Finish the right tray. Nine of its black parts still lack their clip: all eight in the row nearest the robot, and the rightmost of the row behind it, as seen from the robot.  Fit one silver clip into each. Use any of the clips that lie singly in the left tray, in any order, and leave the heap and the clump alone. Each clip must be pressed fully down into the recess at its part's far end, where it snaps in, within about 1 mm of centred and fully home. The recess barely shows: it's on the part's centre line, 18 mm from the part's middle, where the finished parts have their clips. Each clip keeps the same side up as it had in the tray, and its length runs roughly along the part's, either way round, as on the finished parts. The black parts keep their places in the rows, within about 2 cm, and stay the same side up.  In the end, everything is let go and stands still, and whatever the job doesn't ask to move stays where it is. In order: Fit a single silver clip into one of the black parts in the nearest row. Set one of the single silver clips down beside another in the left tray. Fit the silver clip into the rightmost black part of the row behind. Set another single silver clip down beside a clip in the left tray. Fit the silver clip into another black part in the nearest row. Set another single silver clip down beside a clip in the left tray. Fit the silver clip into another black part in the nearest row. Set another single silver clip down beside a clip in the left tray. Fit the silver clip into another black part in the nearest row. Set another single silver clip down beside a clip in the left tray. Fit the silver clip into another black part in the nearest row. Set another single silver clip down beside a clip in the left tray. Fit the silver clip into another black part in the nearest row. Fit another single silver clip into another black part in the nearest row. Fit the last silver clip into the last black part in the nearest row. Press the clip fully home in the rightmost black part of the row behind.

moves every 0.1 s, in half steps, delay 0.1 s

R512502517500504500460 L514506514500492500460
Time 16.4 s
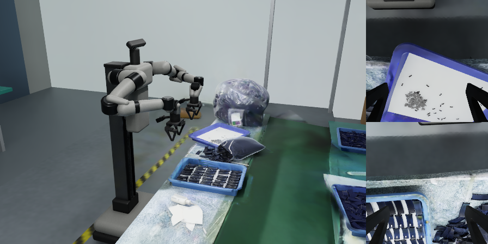C520 R492675659502600499538500593089e415619626 L520675747499600500535500594089e485616823

R528506537502506499460 L527510528500486500460
R549506559501510497460 L546518549500474500460e495448517
R562506567501516497464e561538521 L554524561500464500464e495438517
R575506590503518497480e581524524 L572528582504460499480
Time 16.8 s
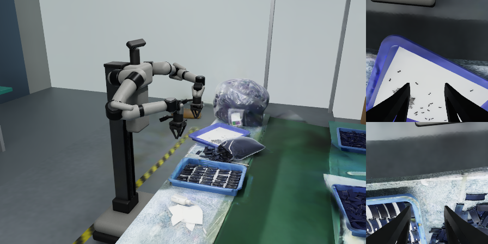C520 R497677667499600499543501590032e420625628 L526678753499600499523501597032e484612825

R590502595500518494493 L578532591502460499493
R598500605502516493500 L581536594500458500500
R593504609501516496500e609512548 L582534592500458500500
R593504605501518496500e608506557 L583532589500460500500
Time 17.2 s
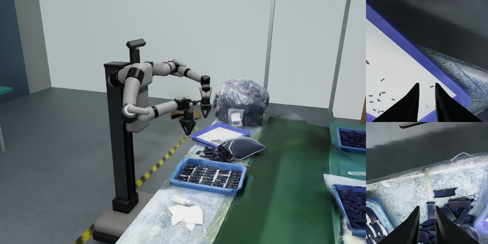C520 R513682689498600499557502582017e440631637 L544685774499600501489499599018e483609826

R596500608502516493500 L583530583499460498500
R596502612502516495500 L577524572499466498500
R585508618504516499500e597502586 L567522563497472499500
R584506614501516497500e593490592 L552524543497484499500
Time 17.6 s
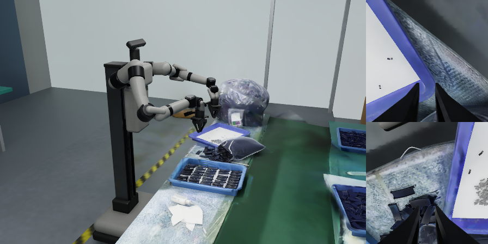C520 R530686709497600498567503574017e459633652 L559692791499600500464499593018e485617823

R592500613502516493500 L541522532499490498500
R590504619504516494500 L523510511
R583512623505516496500e576466621 L509500497
R571530608504516499500e564458617 L502496495
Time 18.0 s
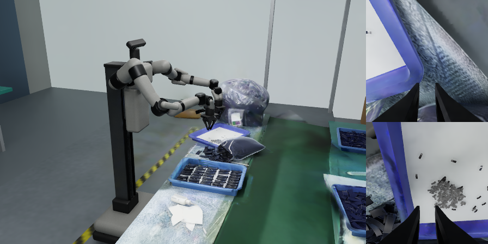C520 R545689726498600498576503566017e473632670 L564695796499600500459499591018e487621820

R562536590503514497500 L501496497
R545544565503514497500 L501498497
R522552549506512498500
R507544531504506499500
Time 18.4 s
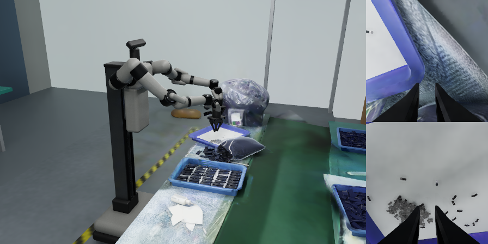C520 R556700740499600498583502556017e482626691 L564695796499600500459500591018e488621819

R502532518504502499500
R504512516
R503500514
R502498510
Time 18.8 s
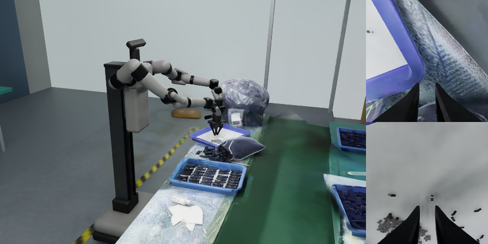C520 R556705741499600498584502554017e482625696 L564695796500600500459500591018e488621819

R501498508
R501500508e502492506
R503500508e502492506
R503498503
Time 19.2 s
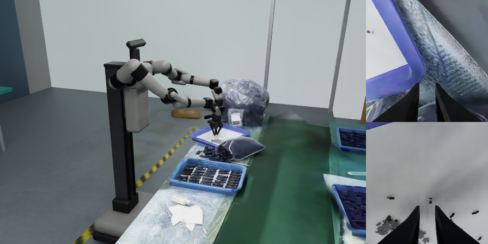C520 R556705742499600499584502554017e482625696 L564695796500600500460500591018e488621819

R504494505
hold
hold
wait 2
R501502504
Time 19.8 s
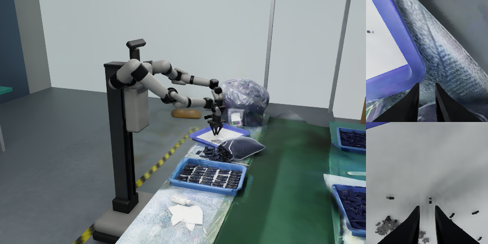C520 R556705742499600500584501554017e482625697 L565695796500600500460500591018e488621819

R502506506
R500508506
R501510502
R498512501
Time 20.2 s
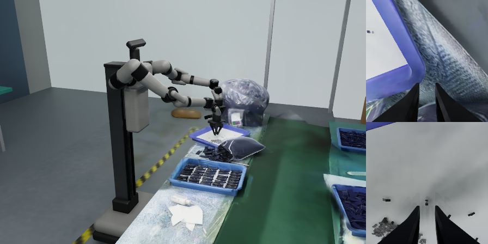C520 R557705743500600500584500555017e483624698 L565695796500600500460500591018e488621819

R496514499
R496512501
R496512499
R496510501
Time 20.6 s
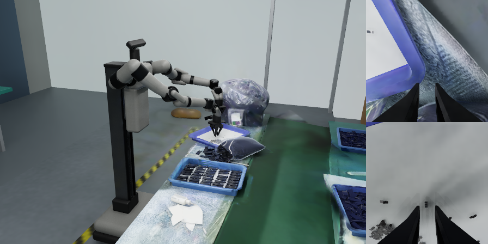C520 R557707743500600499584500555017e483623700 L565695796500600500460500591018e488621819

R496510501
R496510501e494516502
R496510501e494518500
R492508503
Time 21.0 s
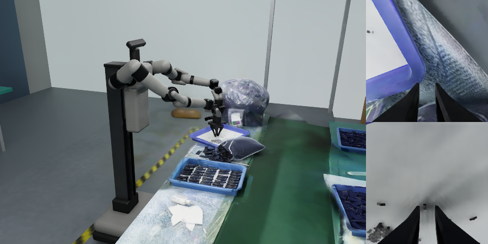C520 R558708743501600500584499555017e483624700 L565695796500600500460500591018e488621819

R492506496
R495502498
R494506496
R494506494
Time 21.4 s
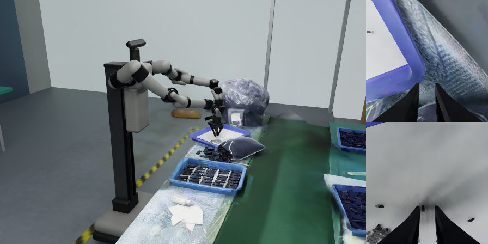C520 R558708744501600500584499555017e483625700 L565695796500600500460500591018e488621819

R495504498
R496506495
hold
hold
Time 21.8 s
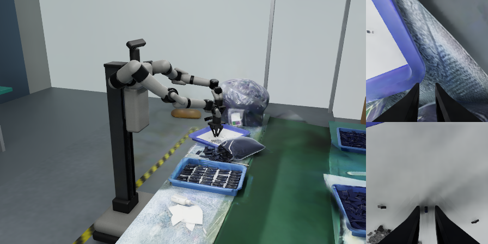C520 R557708743500600500584500555017e483625700 L565695796500600500460500591018e488621819

hold
R500502500498500501488
R498502501500500500488
R499502503500500500495
hold
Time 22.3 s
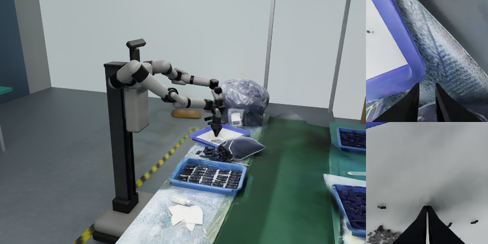C520 R557708744500600500584500555002e483625701 L565695796500600500460500591018e488621819

hold
Re497510497
R500488500e493514488
R497474499
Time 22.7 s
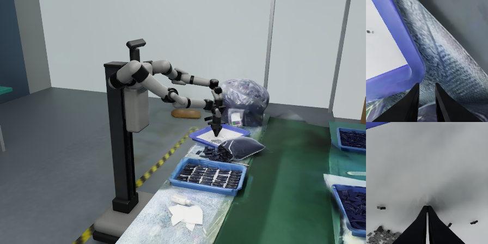C520 R557708744500600500584500555002e482626700 L565695796500600500460500591018e488621819

R501476497
R509486495
R507492495
R506492500
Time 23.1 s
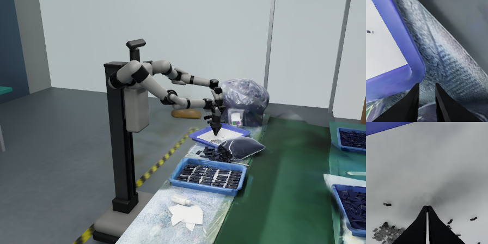C520 R556706744499600500584501555002e481628698 L565695796500600500460500591018e488621819

R506492500
R506492500
R504494499
R503496501
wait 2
R502476499500498500500
R501456496500496500500
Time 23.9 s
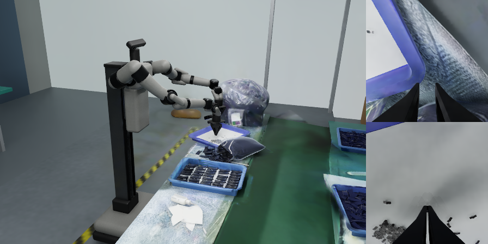C520 R556704743499600500584501555002e481628696 L564695796500600500460500591018e488621819

R496438478499490496500
R487434458497486497500
R473452414496488499500
R465466385496488499500e475480373
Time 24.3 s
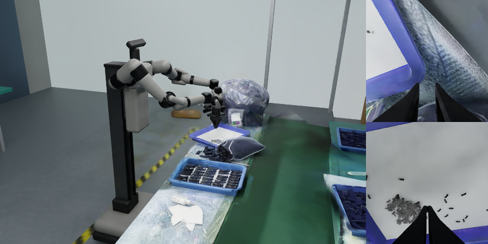C520 R555689738502600500579498561002e479628683 L564695796500600500460500591018e488621819

R456490367494486500500e467466367
R462496361493486498500
R464498366497486497500 L493496481
R459500375499486496500 L488492460
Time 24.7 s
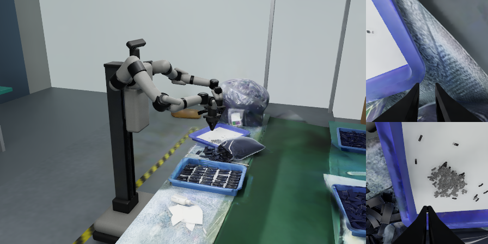C520 R545687713502600497572501570002e471623660 L565694794500600501460500592018e487621820

R460500372499486496500e446448409 L478494438
R458498373499486498500e447438419 L469502432501496502500
R460494372497486497500 L466506423
R460494376497486497500 L466506423
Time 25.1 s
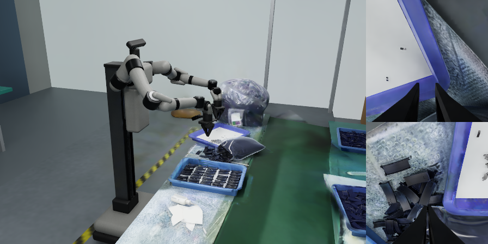C520 R537686688504600496564500577002e460615644 L560692780501600500459500591018e486622820

R456496380499486498500 L470504422501496502500
R458494377499486498500 L470504417e505504492
R458494377499486498500 L470504417e509504488
R458494379499486498500 L478494421497498499500
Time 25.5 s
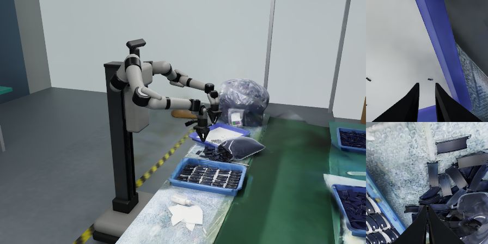C520 R530685667505600496556500583002e450608635 L553695766498600501458498591018e486624819

R457496375497488499500 L486490420499496496500
R454496374497488499500 L477500419
R453496377497486499500e456492480 L471512415497498499500e515518471
R454498378499486498500e462502482 L474522418e518514468
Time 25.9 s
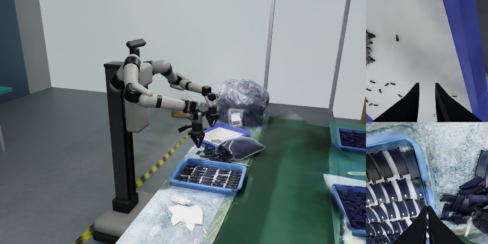C520 R522681639510599495546500589002e441602630 L547696748498600502456498590018e488630814

R449510395501490502500 L490528438497496497500
R448516408502492506500 L499534449497496497500
R462510431503494503500 L497540475
R471506443503496501500 L495534487e509498488
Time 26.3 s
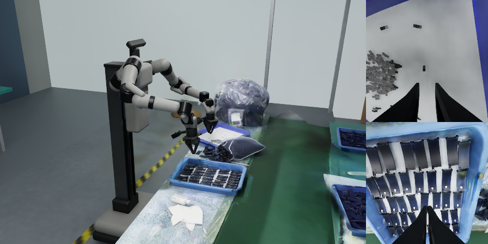C520 R515681619511599494540501592002e436602627 L545702738500600501455499589018e490633809

R477510472 L501518496e510486498
R483512493 L507502502
R490510508 L514492503
R492508507 L509496501
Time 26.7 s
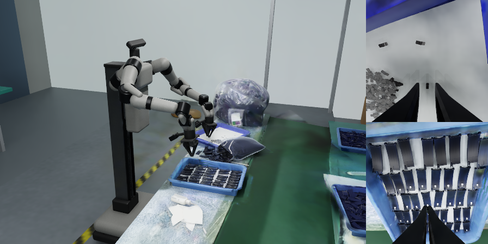C520 R514681615511599494539502592002e435603627 L544705737499600501456499590018e490633808

R492508507 L505500502
R492508507 L504500501
R494508506
R496504506
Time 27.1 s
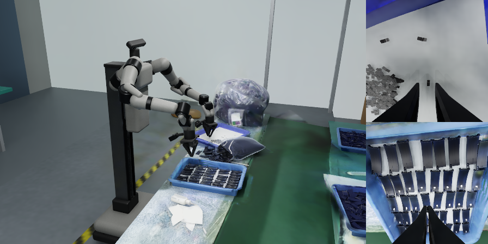C520 R513682615510599495539501592002e435603627 L544705737499600500455499589018e491633808

R497502503
hold
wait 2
R491504480497502499500
R485510463496506499500
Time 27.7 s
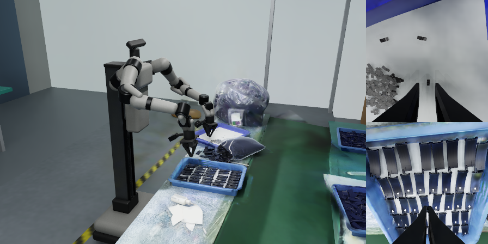C520 R512682615510599496539500592002e434603627 L545705737499600500455499589018e491633808

R471518436492510501500
R471518425491512499500
R463534416489516500500
R464546417491516499500
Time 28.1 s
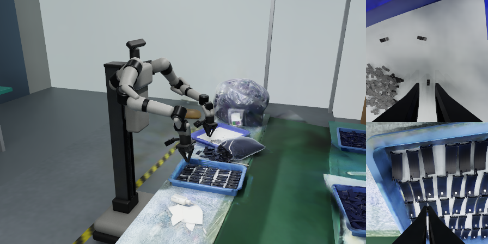C520 R506686602509599489546505589002e432605626 L545705737499600500455499589018e491633808

R473558444494512500500
R483562466494512500500
R502548495497506497500
R507534502
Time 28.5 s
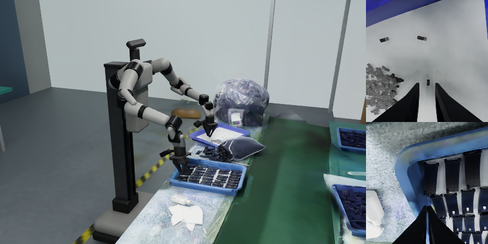C520 R501697594508599485552509585002e431610626 L545705737499600500455499589018e491633808

R507522495
R508522497
R508514499
R506504500
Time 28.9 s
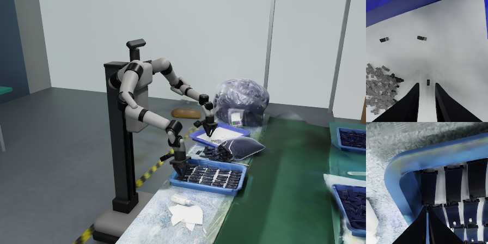C520 R501702593508599485552509585002e432613627 L545705737499600500455499589018e491633808

R508498497
R507496495
R507496495
R507496495
R506498498
R504498499
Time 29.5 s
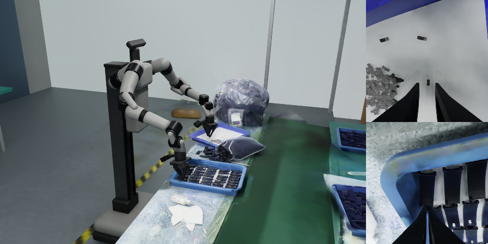C520 R501702593508598485552509585002e432613627 L545705737499600500455499589018e491633808

hold
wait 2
R503504497 L501504504
R504506494 L502508506
R502508495 L502510506
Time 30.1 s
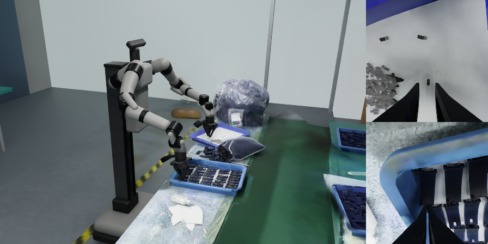C520 R502702592509598484552509585002e433614627 L545705737499600500454500589018e491633808

R501508497 L501508504
R500508500 L501508502e509486501
R499510503 L500506500e509482501
R499510503 L497502499
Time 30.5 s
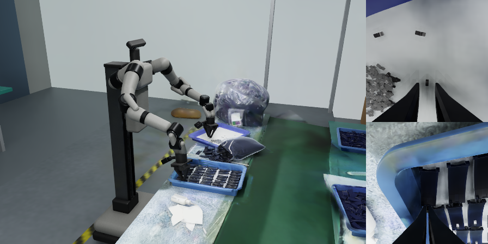C520 R503704591509598484552509585002e434615628 L545707738499600500455499589018e491632807

R498508501 L501502502
R498510501 L499504503
R498508501 L498506501
R499510503 L497506499
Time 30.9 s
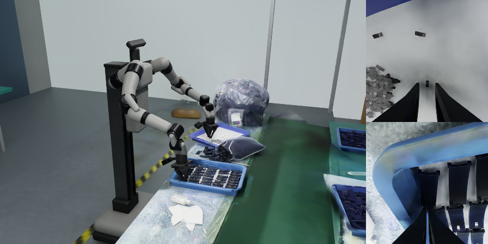C520 R503705591509598484552509585002e435616629 L546707738500600500454500589018e492631807

R498512501 L496506499e506490500
R496512501 L495506498e506488500
R497510503 L497504499
R497508503 L498504501
